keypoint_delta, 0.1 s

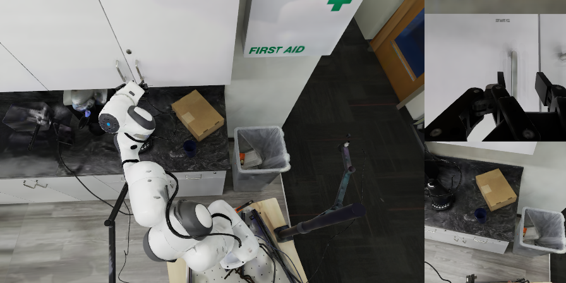R -329 777 671, 1 47 88, -100 1 0, 40. Camera 1356, 0 90 44, 100 0 0

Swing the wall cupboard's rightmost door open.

R501514534493498501502496501
